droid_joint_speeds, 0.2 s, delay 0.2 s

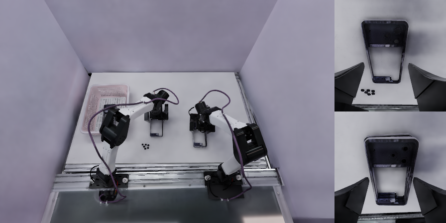R joints 20 90 54 -39 6 25, 268 -211 36, 27 -2 -96, -9 -100 -1, 91. L joints -37 121 94 -51 -9 -36, 344 52 40, 26 -1 -96, 0 -100 1, 91. Camera -158 5 961, 52 -2 -85, -3 -100 1

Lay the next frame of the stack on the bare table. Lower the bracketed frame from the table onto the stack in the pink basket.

[0.00, 0.00, 0.00, 0.00, 0.00, 0.00, 0.00, 0.00, 0.02, -0.08, 0.10, 0.00, 0.00, 0.00]
